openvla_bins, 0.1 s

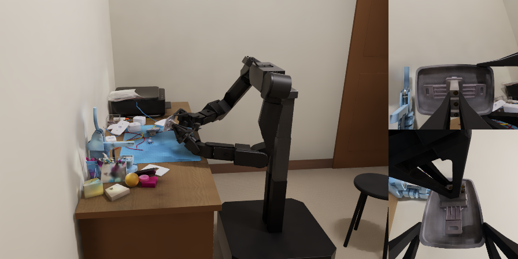R -112 -42 1877, -67 6 -74, 31 -89 -35, 80. L -103 -19 1827, -72 -69 9, 33 -23 91, 10. Camera 803, 0 -94 -34

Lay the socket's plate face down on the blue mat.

127 127 128 128 128 128 169 128 128 128 128 128 128 0
